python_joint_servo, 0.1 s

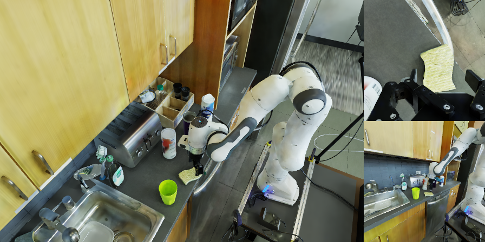R joints 22 -7 4 -154 2 148 -25, 376 188 184, 3 5 -100, -76 65 1, 86. Camera 80 853 1282, 34 -61 -72, -88 -48 0
arm.servo_j([0.389, -0.128, 0.067, -2.682, 0.039, 2.588, -0.443])
arm.gripper.move(0.086)

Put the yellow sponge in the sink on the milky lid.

arm.servo_j([0.395, -0.068, 0.075, -2.640, 0.028, 2.614, -0.446])
